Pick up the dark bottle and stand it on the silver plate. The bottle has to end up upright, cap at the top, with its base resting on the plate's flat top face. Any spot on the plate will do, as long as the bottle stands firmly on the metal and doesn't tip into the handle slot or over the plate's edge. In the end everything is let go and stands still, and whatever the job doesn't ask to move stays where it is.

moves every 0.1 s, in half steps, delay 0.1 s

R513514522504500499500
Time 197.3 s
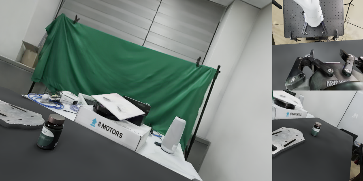C501 R406479320498594466404508526088e400400226

R523528544506500499500
R535542564508500500500
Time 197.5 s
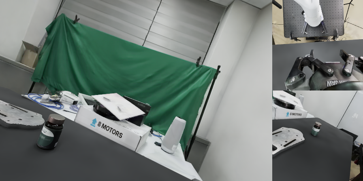C501 R406480321498594467404507526088e400399226

R546550577510500500500
R552552579508498500500
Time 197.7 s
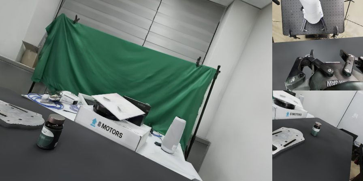C501 R408483325498595469404507526088e401399229

R557552581510498498500
R557548581510498498500
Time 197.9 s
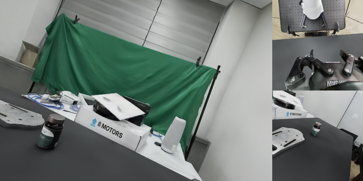C501 R411487331498596472404506527088e402398233

R556544585510498498500
R543528563506498499500
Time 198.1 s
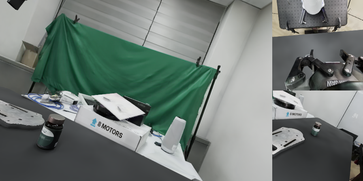C501 R414491336499597474404506527088e403397238

R544528567508496498500
R547530572508496498500
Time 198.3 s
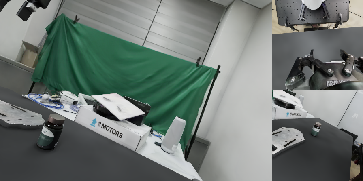C501 R416494340499597476404505527088e404396242

R553536581510496500500
R545528562508496500500
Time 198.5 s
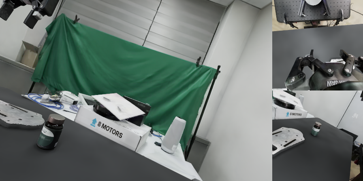C501 R418497345499598478404505527088e404396245

R548530566508498498500
R549534572508498498500
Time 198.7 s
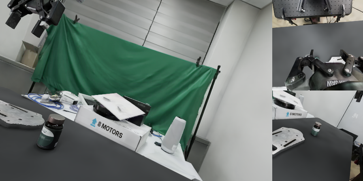C501 R421500349499598481404504527088e406396250

R553538581510496498500
R543528565506496499500
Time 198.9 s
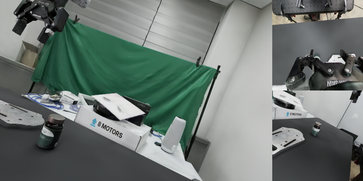C501 R423502354499599483404504528088e407396253

R548532566506496499500
R549534572508496498500
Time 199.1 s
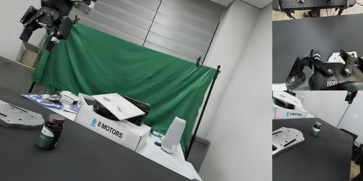C501 R425505358499599485404503527088e408396258

R555538583512496498500
R545530564508496498500
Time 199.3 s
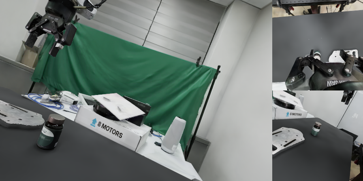C501 R428508362499599487404503527088e409397262

R546534566508498498500
R549538570508498498500
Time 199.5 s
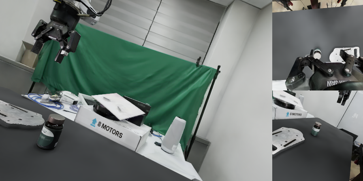C501 R430511367499599489404502527088e410398266

R553542581510496498500
R545532564508496498500
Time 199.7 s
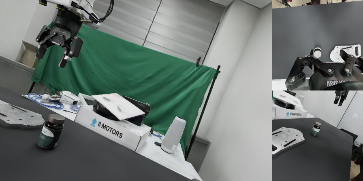C501 R432513371499600491404502528088e412398269

R545540564508496498500
R546546568508496498500
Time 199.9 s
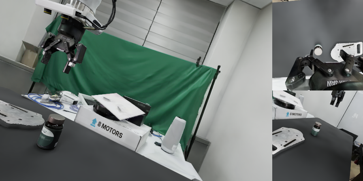C501 R435517375499600493404501528088e413400274

R550552576510496498500
R542542559508496498500
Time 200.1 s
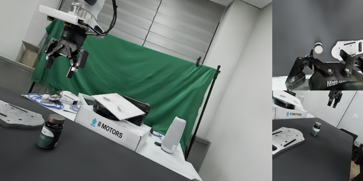C501 R437520379499600495404501527088e414401278

R542550557506496499500
R540554555506496499500
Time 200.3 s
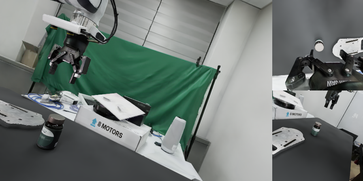C501 R439524383499600497404500527088e416403282

R540556555505496497500
R534546546
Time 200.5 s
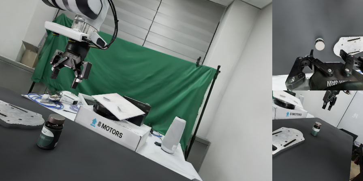C501 R441528386500600498404500527088e417405285

R530544539
R527538531
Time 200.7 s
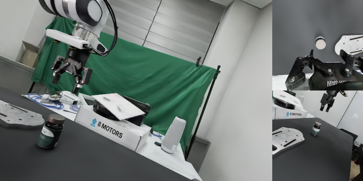C501 R442532389500600499404500527088e418407289

R524532528
R523528522
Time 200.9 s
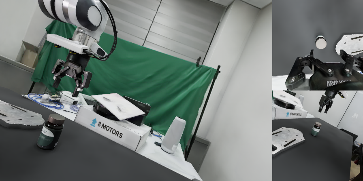C501 R443535390500600499404500527088e419408291

R522524520
R522516516
